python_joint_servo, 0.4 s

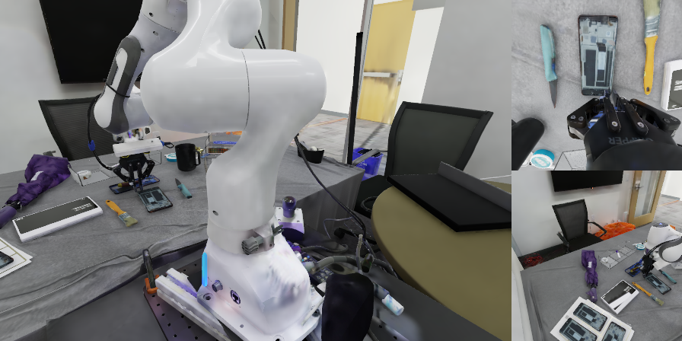R joints -23 38 24 -117 -29 149 24, 580 26 28, -2 0 -100, 7 100 0, 15. Camera -315 224 433, 72 -58 -38, -63 -78 0
arm.servo_j([-0.397, 0.665, 0.416, -2.035, -0.500, 2.592, 0.418])
arm.gripper.move(0.015)

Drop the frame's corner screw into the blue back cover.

arm.servo_j([-0.384, 0.683, 0.400, -2.025, -0.518, 2.609, 0.433])
arm.gripper.move(0.014)
